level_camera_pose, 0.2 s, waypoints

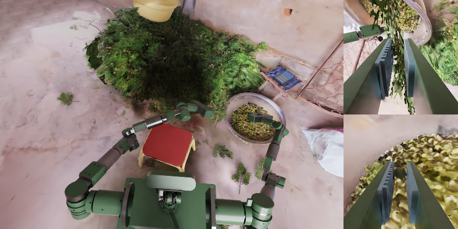R 627 1252 836, -23 64 73, 97 18 16, 13. L 293 1066 737, 78 55 30, -54 35 77, 12. Camera 1405, 2 84 55, 100 -2 0
R657813459477564573597518516013 L573766434578555530446535577012

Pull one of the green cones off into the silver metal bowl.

R660825460479565573598514515030 L573767434578555530446536576000
